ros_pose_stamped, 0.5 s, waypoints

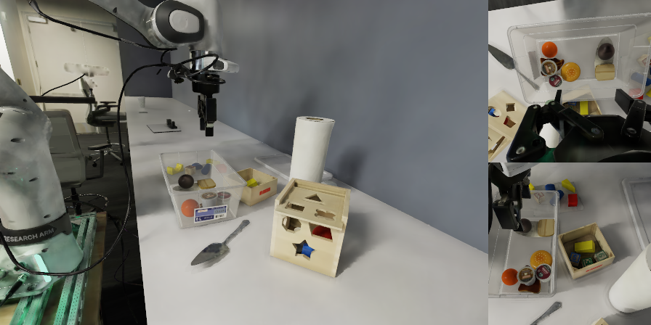R 414 37 217, 0 -2 -100, 12 99 -2, 87. Camera 205 -629 374, 43 84 -33, 90 -44 5
pose: {position: {x: 0.4140, y: 0.0372, z: 0.2173}, orientation: {x: 0.061, y: 0.998, z: -0.011, w: 0.002}}
gripper: {position: 0.0870}

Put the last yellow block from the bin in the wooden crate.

pose: {position: {x: 0.4166, y: 0.0418, z: 0.2157}, orientation: {x: 0.053, y: 0.999, z: 0.001, w: -0.002}}
gripper: {position: 0.0873}
